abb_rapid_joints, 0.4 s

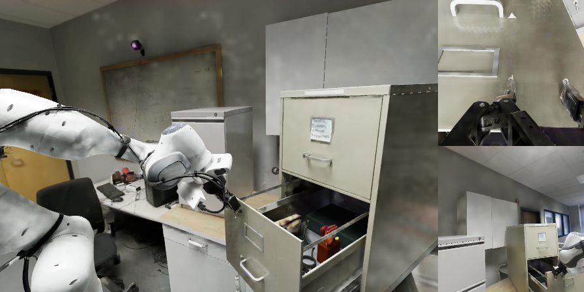R joints -27 -37 -4 -158 0 153 -6, 401 -236 395, 47 -23 -85, 44 90 0, 58. Camera -155 -573 764, 80 55 -23, 56 -83 -5
MoveAbsJ [-27.3,-36.9,-4.1,-157.7,0.5,152.8,-5.9], vmax, fine, tool0;
g_MoveTo 57.7;

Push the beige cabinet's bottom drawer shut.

MoveAbsJ [-18.4,-6.7,-10.3,-138.5,10.0,176.0,-13.0], vmax, fine, tool0;
g_MoveTo 57.6;
